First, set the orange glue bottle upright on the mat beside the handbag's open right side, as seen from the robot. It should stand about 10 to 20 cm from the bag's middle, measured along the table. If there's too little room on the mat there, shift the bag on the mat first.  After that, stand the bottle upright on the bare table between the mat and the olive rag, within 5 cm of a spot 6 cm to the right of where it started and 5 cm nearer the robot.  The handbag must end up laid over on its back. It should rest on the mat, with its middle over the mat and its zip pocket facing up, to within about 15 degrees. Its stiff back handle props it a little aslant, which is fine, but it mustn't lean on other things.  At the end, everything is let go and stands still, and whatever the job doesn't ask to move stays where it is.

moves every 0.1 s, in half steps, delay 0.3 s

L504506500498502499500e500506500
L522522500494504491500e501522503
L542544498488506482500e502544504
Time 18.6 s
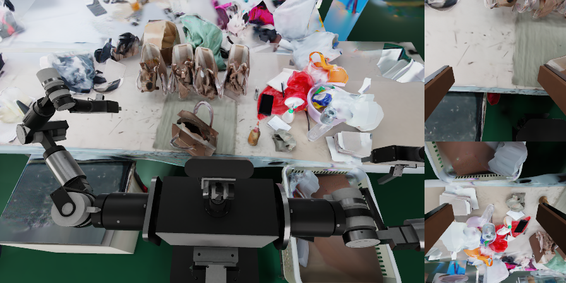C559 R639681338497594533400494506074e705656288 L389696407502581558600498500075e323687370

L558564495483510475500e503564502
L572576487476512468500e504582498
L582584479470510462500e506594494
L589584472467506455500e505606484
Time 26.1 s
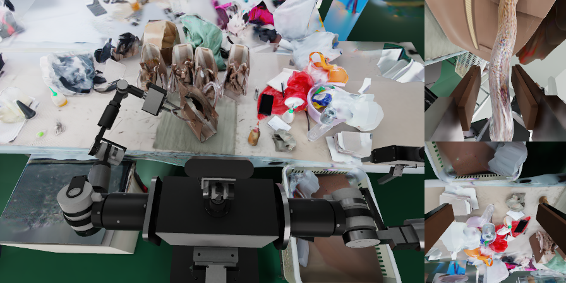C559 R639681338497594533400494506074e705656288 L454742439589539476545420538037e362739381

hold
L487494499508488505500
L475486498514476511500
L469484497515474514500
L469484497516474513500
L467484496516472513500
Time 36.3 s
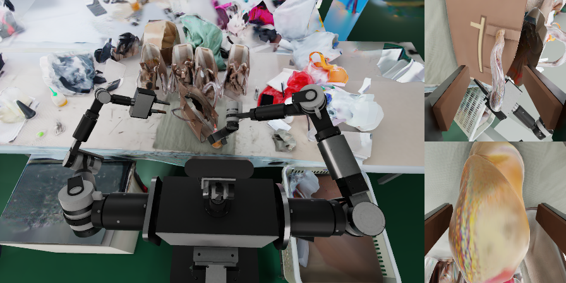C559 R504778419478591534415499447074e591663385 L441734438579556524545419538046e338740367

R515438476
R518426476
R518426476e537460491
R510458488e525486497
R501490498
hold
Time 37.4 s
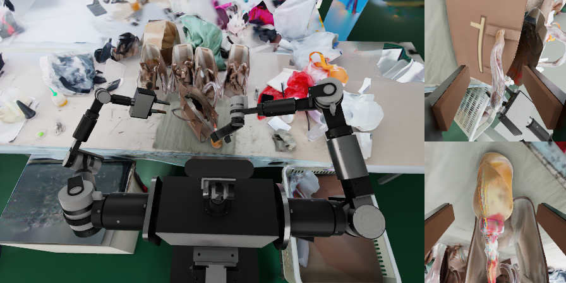C559 R508763413478591534415499447074e598654383 L441734438579556524545419538046e338740367

R495526508e500540514
R495526508e505542515
R493524507
R495526508500498500500
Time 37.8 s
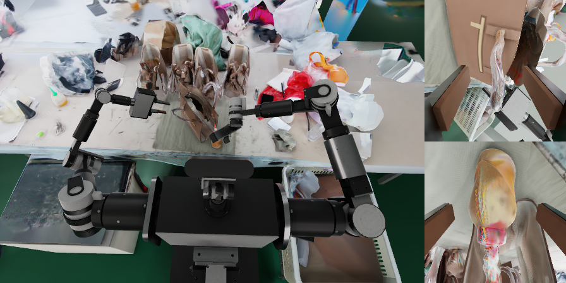C559 R506768415478591534415499447074e596658385 L441734438579556524545419538046e338740367

R495524508
R496524507
R496524507e501540510
R496522507e503544509
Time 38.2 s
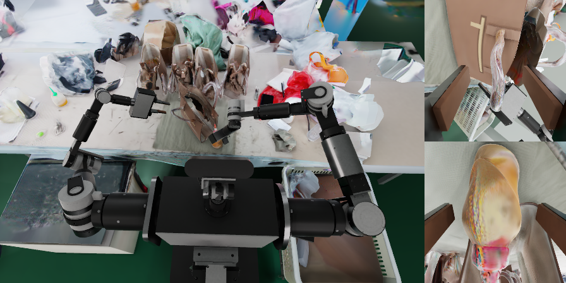C559 R505773417478591534416499446074e596665387 L441734438579556524545419538046e338740367

R495516504
R497506501498500499477
R500500500501500498477
R500500500500500500491
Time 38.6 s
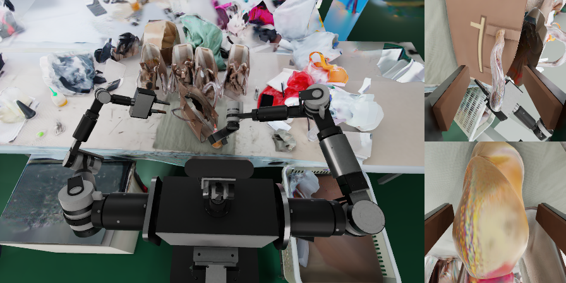C559 R504777419478591534416499446074e596671388 L441734438579556524545419538046e338740367

R500500500500500500492
R499500502500500500492
R498500499500498500492
R500492500
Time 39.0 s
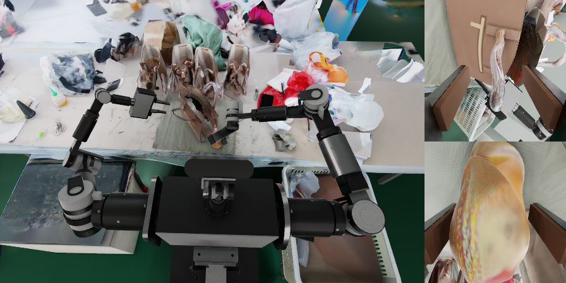C559 R504778419478591534416500446060e596672388 L441734438579556524545419538046e338740367

R500482500
R524470496
R547460494e556480502
R532474499e538494503
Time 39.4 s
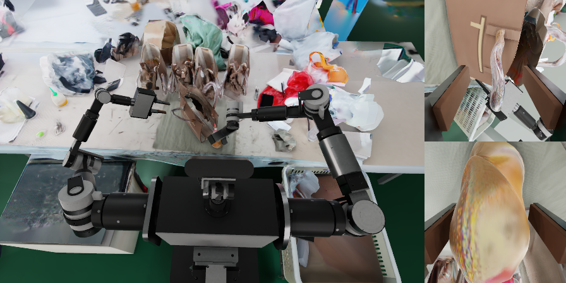C559 R504777419478591534416500446060e597671388 L441734438579556524545419538046e338740367

R506492502
hold
hold
R529502507501502498490e521494501
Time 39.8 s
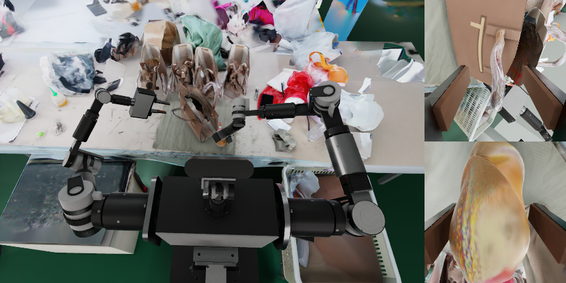C559 R510771418478591534416500446060e604668389 L441734438579556524545419538046e338740367

R602506516504508498490e577482499
R680512516504512498490e640468490
R726514496501516498490e678462472
R726514467500518500490e681464455
R684512447498514503490e653474446
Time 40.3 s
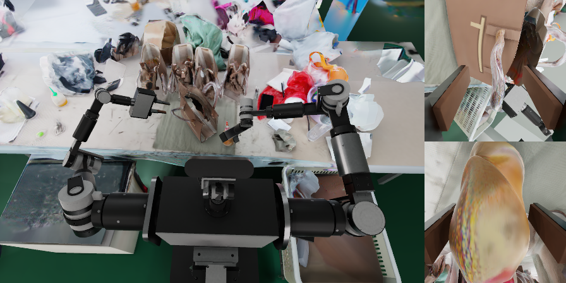C559 R525772420480591536414501449060e615666388 L441734438579556524545419538046e338740367

R612506455496508502490e598484458
R542502482e537494483
R507500497
hold
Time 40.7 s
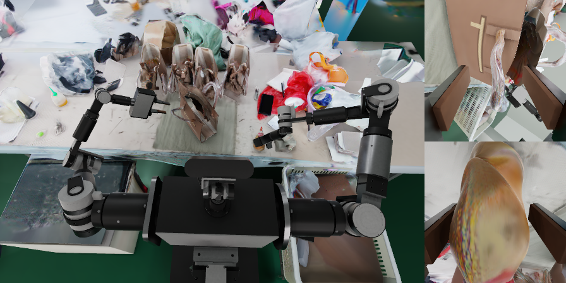C559 R566775412483591537409500458060e647659380 L441734438579556524545419538046e338740367

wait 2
R500508500
R502518501
R500518500
R500516500
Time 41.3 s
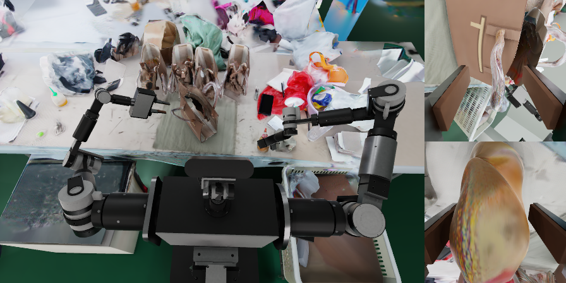C559 R569775411483591537409500459060e651659378 L441734438579556524545419538046e338740367

R500508500499500502515
R500502500499500502515
R500500500500500500507
hold
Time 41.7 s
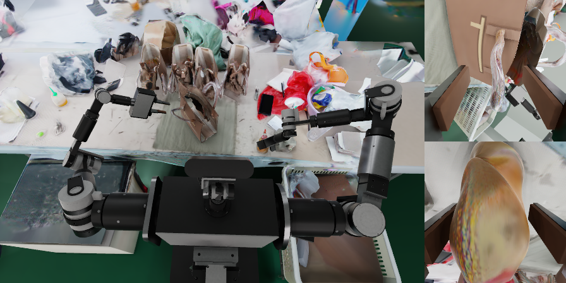C559 R569779411483591537409500459064e650661379 L441734438579556524545419538046e338740367

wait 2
R506470487
R511438476
R511424479
R509424482
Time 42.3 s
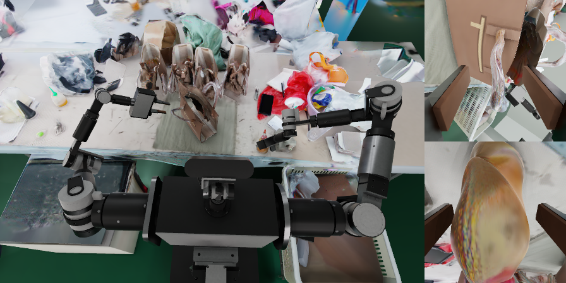C559 R569778410483592536409499459074e651660379 L441734438579556524545419538046e338740367

R508422488e514438459
R505420492e513440458
R505420496
R501420498
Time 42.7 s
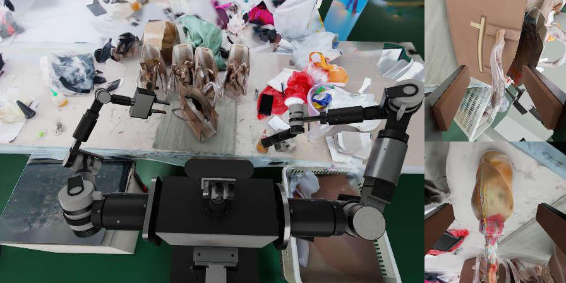C559 R571762406483592536409499459074e655649372 L441734438579556524545419538046e338740367

R500452500
R501486503
hold
hold
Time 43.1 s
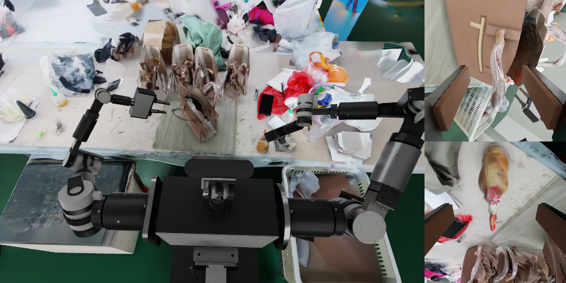C559 R572748404483592536409499459074e658640364 L441734438579556524545419538046e338740367

hold
L508506505504494505500
L517514511509486508500
L516512508507486507500
L515514507507486507500
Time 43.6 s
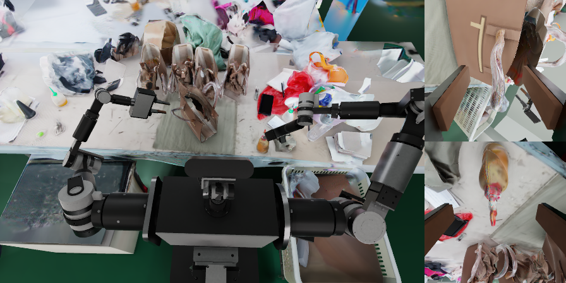C559 R572746405483591537409499459074e659639364 L441734438579556525545419538046e338740367

L517516511509484508500
L516514508509486508500
L516512508509486508500
L518514509509486508500
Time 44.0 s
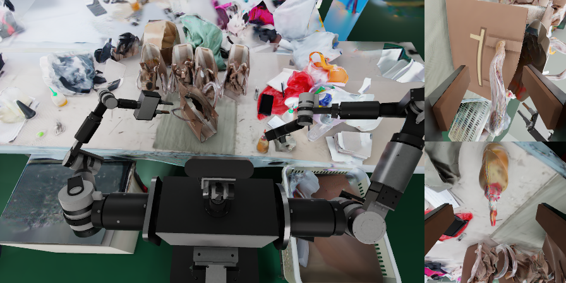C559 R572746405483591537409499459074e659639364 L445737441572559538546420538046e338739367

L516512508507488507500
L515510507507488507500
L515510507508488505500
L516510505507490504500
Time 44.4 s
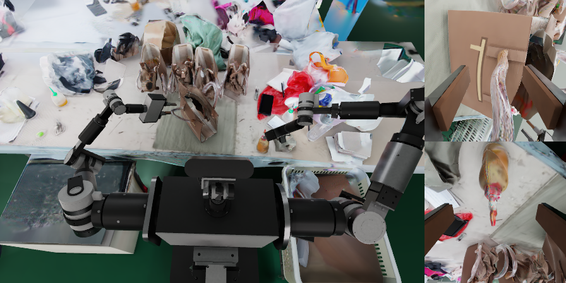C559 R572746405483591537409499459074e659639364 L448740442564560548546420538046e339739369

L513510506504490505500
L508504503503494502500
L503500499502500501460
L500502500500500500460
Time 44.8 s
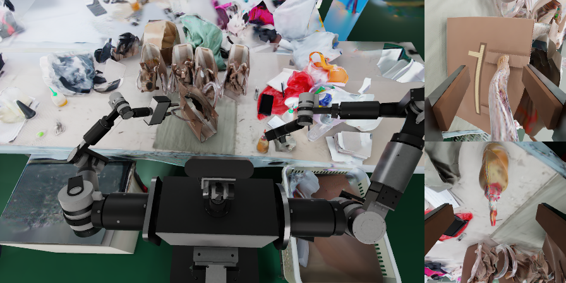C559 R572746405483591537409499459074e659639364 L451743444556560557546420538046e343739371

L500500500500500500476
L500500500500500500488
L500500500500500500488
L500500500500500500488
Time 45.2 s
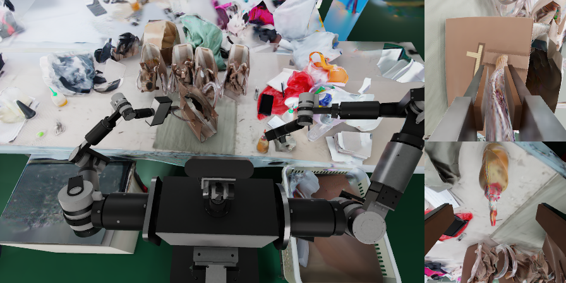C559 R572746405483591537409499459074e659639364 L452743444555559559546420538014e344739371

L506472502499508513490
L512446503497516527490
L511456505499512516490
L505484503
hold
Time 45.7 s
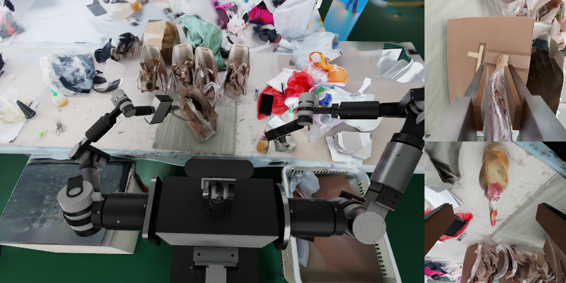C559 R572746405483591537409499459074e659639364 L452740444552565555554424537014e346736375

hold
hold
L508472503499508513490
L514446504498516525490
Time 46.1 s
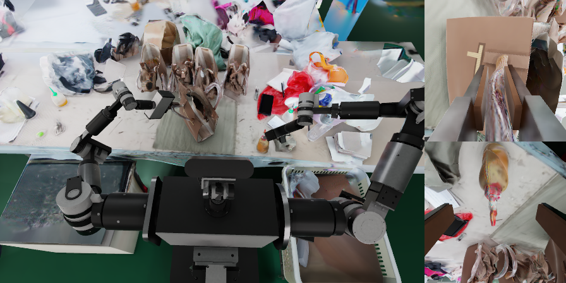C559 R572746405483591537409499459074e659639364 L453737445551567554558427536014e349728380

L520446506499520528490
L518460505498520529490
L518468505498518529490
L517474506498518529490
L516480505496520528490
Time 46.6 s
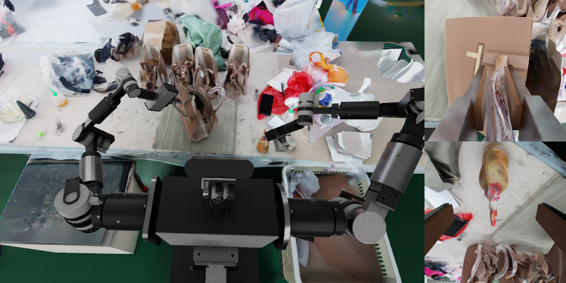C559 R572746405483591537409499459074e659639364 L455729445545575547572438530013e355717387

L517484504496520528490
L518488505498520529490
L518492505498520529490
L517496504495518530490
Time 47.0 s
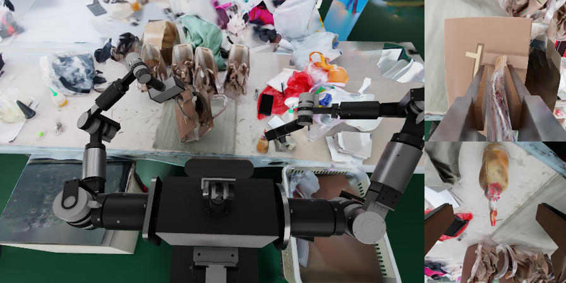C559 R572746405483591537409499459074e659639364 L458724446532587538589459518013e367701394

L516500505495518530490
L516506505498520529490
L517512504498520529490
L517516504496518528490
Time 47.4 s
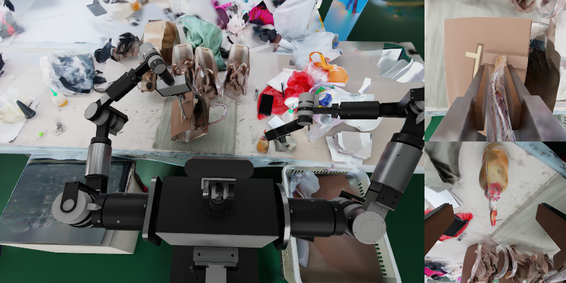C559 R572746405483591537409499459074e659639364 L462723447516593532598481506013e380691397

L516518505496518528490
L509512504498512518490
L509514501497510515490
L508522503497512519490
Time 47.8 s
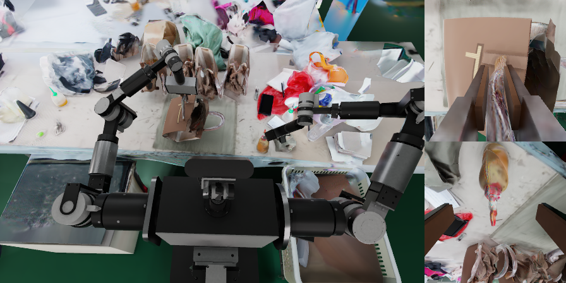C559 R572746405483591537409499459074e659639364 L465726449499596528600504491013e393684398

L511522502497512519490
L509522501498512518490
L508524503499510516490
L508526503497510515490
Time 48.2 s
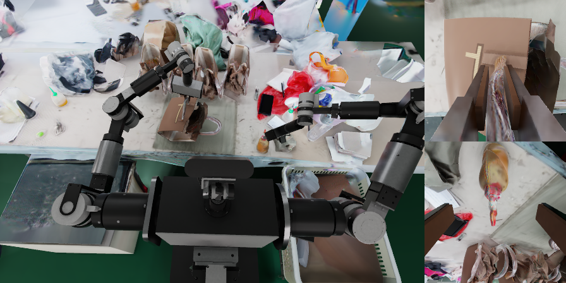C559 R572746405483591537409499459074e659639364 L467730449488596527597517482013e402682397

L508526503497510515490
L504516500499506509490
L504516500499506509490
L506522502499508513490
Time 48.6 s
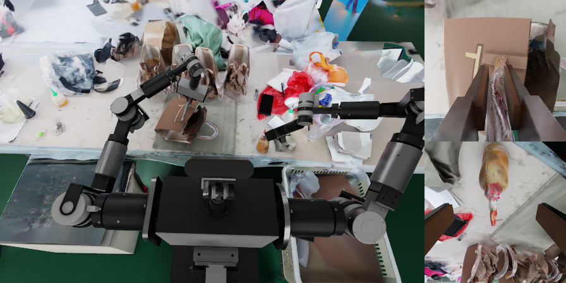C559 R572746405483591537409499459074e659639364 L468735450479594527593528475013e410683396

L509526501497510515490
L506526502497510515490
L504516500499506509490
L503514499e503494499
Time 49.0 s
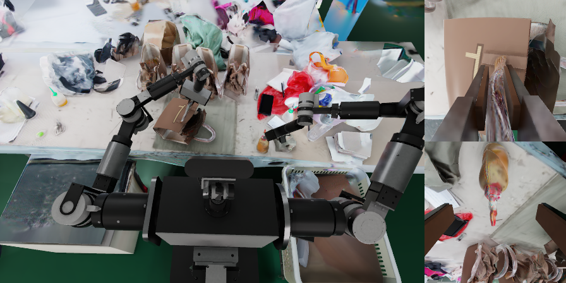C559 R572746405483591537409499459074e659639364 L470739450472592527588536470012e416684395

L500520500e497494501
L497512501500500500540
L498504499498498499540
L498500499500500500528
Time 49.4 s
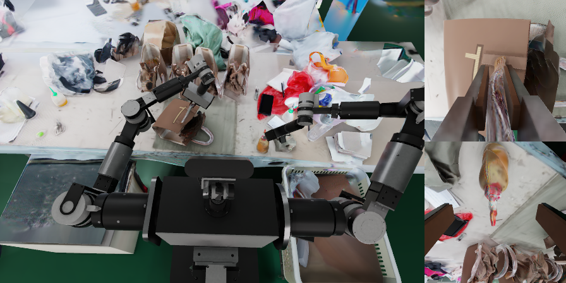C559 R572746405483591537409499459074e659639364 L471743451469591528585540466012e419684394

L500500500500500500505
hold
hold
hold
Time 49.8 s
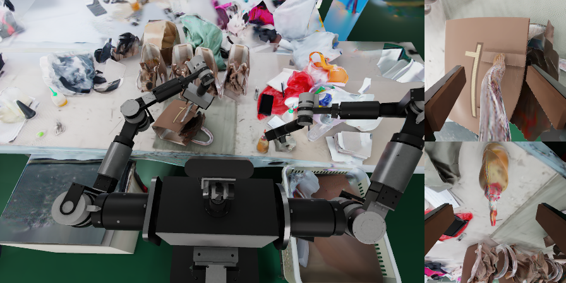C559 R572746405483591537409499459074e659639364 L470744450469591528585540466054e419684394

hold
L506468487
L513434475
L509424468
L499424461
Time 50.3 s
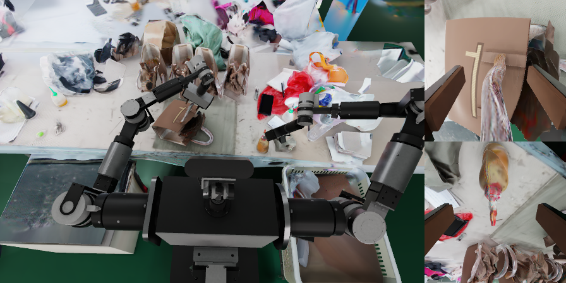C559 R572746405483591537409499459074e659639364 L470743450469591527585540466055e419683394

L484424454
L476424449
L485456471
L496490495
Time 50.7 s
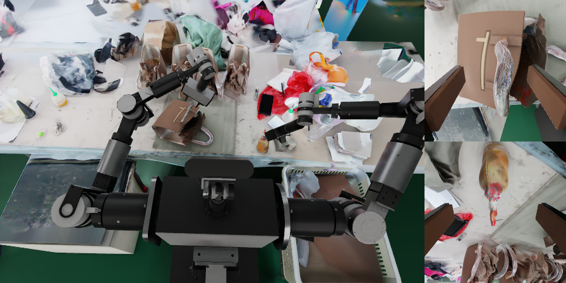C559 R572746405483591537409499459074e659639364 L471728442468591527585540466055e418675393

hold
Le501490498
Le501490498
hold
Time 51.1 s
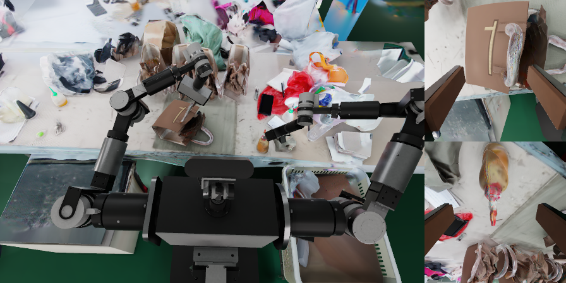C559 R572746405483591537409499459074e659639364 L468720437469591528585540466055e414670393

hold
hold
hold
hold
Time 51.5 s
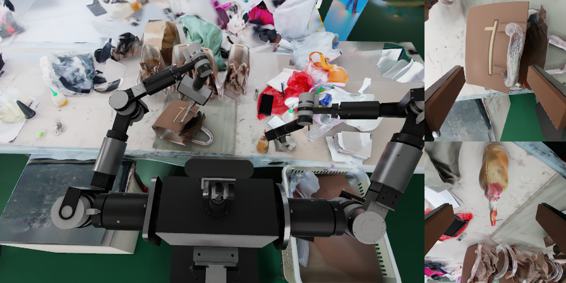C559 R572746405483591537409499459074e659639364 L468720437469591528585540466055e414669393

hold
hold
hold
hold
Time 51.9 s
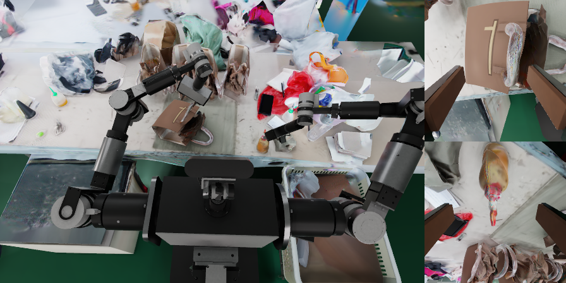C559 R572746405483591537409499459074e659639364 L468720437469591528585540466055e414669393

hold
hold
hold
hold
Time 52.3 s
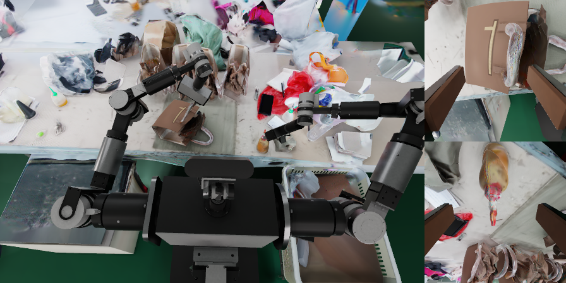C559 R572746405483591537409499459074e659639364 L468720437469591528585540466055e414669393

hold
hold
hold
hold
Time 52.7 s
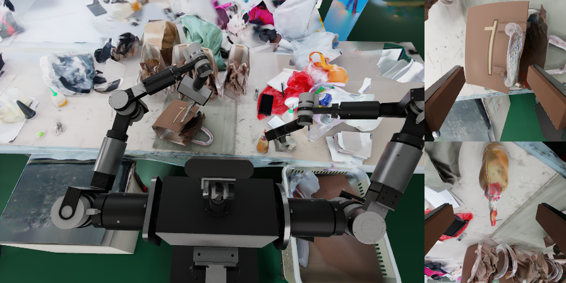C559 R572746405483591537409499459074e659639364 L468720437469591528585540466055e414669393

done
